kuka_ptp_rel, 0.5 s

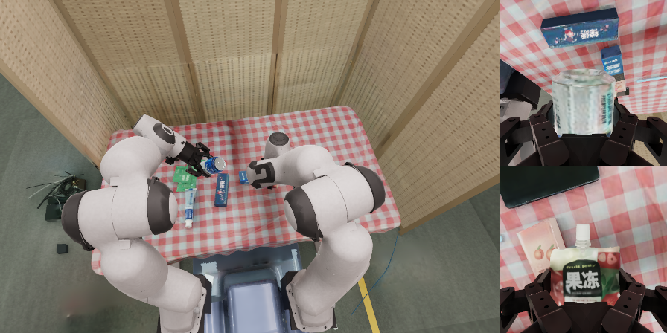R joints 35 10 -18 -144 9 154 65, 456 -125 92, 2 2 -100, -98 20 -2, 73. L joints -20 4 23 -132 -47 110 -89, 455 134 217, -18 -69 -71, 97 -25 0, 64. Camera -96 -2 1202, 49 -3 -87, -4 -100 1

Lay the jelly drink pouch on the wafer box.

R: PTP_REL {A1 -2.70, A2 5.28, A3 3.00, A4 5.97, A5 1.25, A6 -0.62, A7 -9.16}
R: GRIP(33.7)
L: GRIP(23.7)
